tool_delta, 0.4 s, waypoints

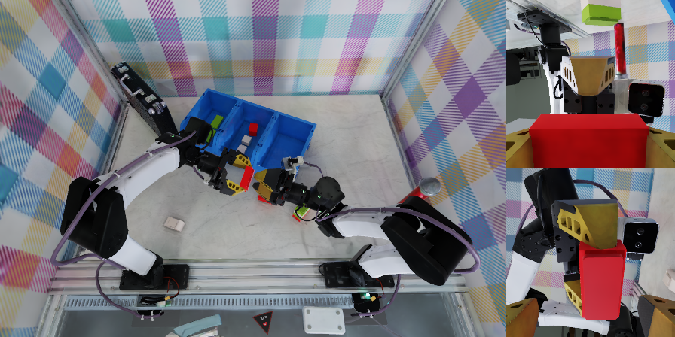R 3 639 325, -95 -9 29, -6 99 11, 70. L -32 645 339, 91 32 -27, 31 -7 95, 63. Camera 852, -1 87 50, 100 1 0

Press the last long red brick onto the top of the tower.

R501508528499500501501 L500500500500500500459
